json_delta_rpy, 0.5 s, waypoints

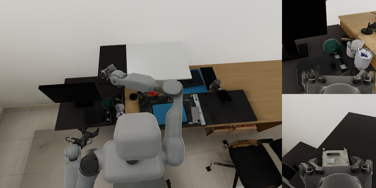R 668 187 365, 67 41 -62, 52 -85 0, 88. L 293 325 129, 78 -24 -58, -29 -96 0, 89. Camera -88 -42 1328, 48 -3 -88, -7 -100 -1

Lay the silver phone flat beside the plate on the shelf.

{"right": {"position": {"x": -61.5, "y": -39.7, "z": 68.2}, "rotation": {"roll": 3.5, "pitch": -5.6, "yaw": 3.8}, "grip": 1.00}}
